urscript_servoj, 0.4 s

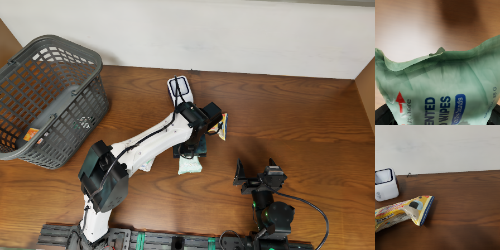R joints 0 1 1 -4 -6 5, 241 -229 185, 99 11 -8, 10 -99 -8, 98. L joints -45 117 102 -76 0 -52, 277 -22 125, 0 2 -100, 13 -99 -2, 59. Camera 1 -30 847, 48 2 -88, 7 -100 1
servoj([-0.0079, 0.0255, 0.0184, -0.0687, -0.1128, 0.0837]) # right
rq_move(0) # right
servoj([-0.7865, 2.0421, 1.7805, -1.3224, -0.0056, -0.9057]) # left
rq_move(102) # left

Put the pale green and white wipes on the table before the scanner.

servoj([-0.8501, 2.1413, 1.7819, -1.2418, 0.0180, -0.8990]) # left
rq_move(129) # left
